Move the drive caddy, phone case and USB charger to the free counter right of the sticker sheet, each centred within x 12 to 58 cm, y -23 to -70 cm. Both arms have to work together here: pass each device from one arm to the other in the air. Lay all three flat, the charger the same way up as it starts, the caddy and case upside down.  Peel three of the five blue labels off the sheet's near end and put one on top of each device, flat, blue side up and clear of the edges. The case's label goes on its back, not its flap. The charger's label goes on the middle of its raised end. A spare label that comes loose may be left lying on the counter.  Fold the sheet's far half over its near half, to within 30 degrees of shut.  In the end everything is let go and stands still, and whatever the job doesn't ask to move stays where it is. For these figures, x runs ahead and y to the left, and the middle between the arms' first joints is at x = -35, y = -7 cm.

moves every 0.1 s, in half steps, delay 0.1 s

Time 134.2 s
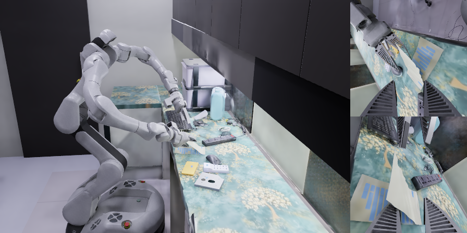C521 R524706672550553569578438491050e408627586 L520688700532563430476577559059e451587820

R468522499476480481500 L502494498
R468514483483486488500 L502496500
R468508467491492493500e473490489
R468502449496496496500e468486487
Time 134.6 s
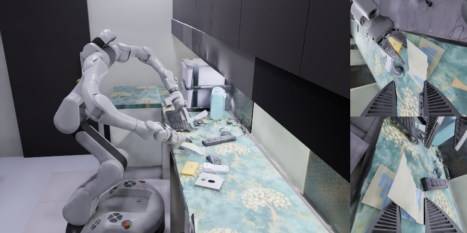C521 R519707669549556567571430507050e405625584 L520687700532563430476577559059e451587820

R463504440
R466478449
R472454465
R480456482
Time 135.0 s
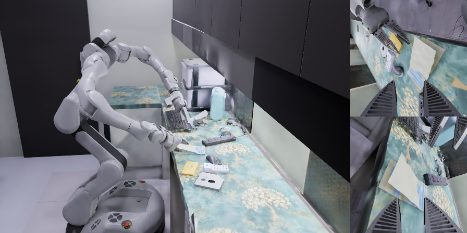C521 R513703660548557567571430508050e400619581 L520687700532563430476577559059e451587820

R480466486
R481466492
R483468494 Le508490497
R487474493 Le508490497
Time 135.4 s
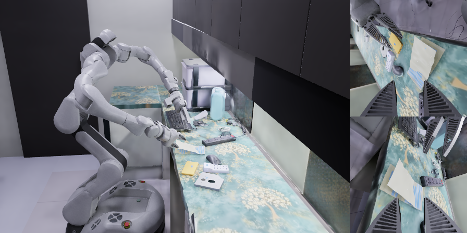C521 R509696658548557567571430509050e396612578 L518689700531564430475577559059e451586820

R489480495 L513488495
R492484497
R490490497 L494510501
R474510499501502508500 L496506502
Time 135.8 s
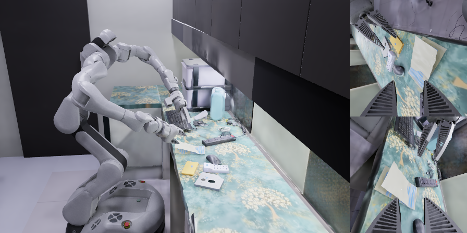C521 R510690657550556566569428509050e394610577 L520687700532563430476577559059e452586820

R472512501501500508500
R476510501
R484502500
R484504500
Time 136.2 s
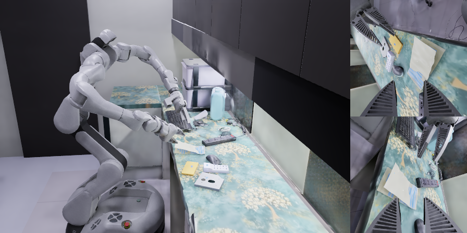C521 R507689656549557566570429509050e391610577 L520687700532563430476577559059e452585820

R486508502
R492508501
hold
hold
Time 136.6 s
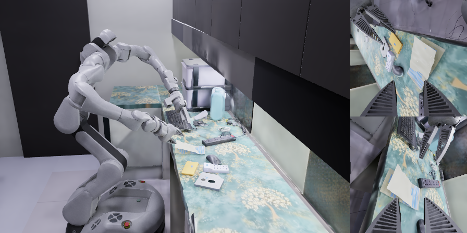C521 R506691656548557566571430509050e391610577 L520687700532563430476577559059e452585820

hold
hold
hold
hold
hold
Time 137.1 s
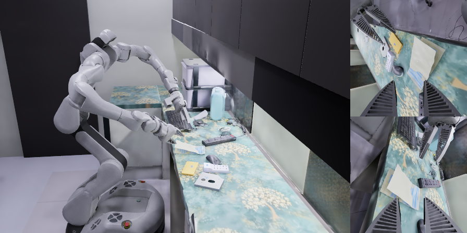C521 R506691656548557566571430509050e391610577 L520687700532563430476577559059e452585820

hold
hold
hold
hold
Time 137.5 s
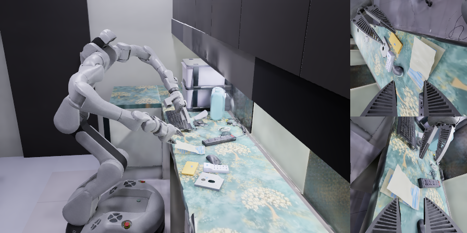C521 R506691656548557566571430509050e391610577 L520687700532563430476577559059e452585820

hold
hold
hold
hold
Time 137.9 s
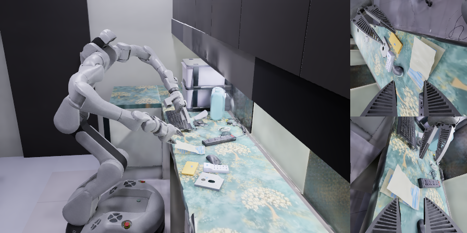C521 R506691656548557566571430508050e391610577 L520687700532563430476577559059e452585820

done
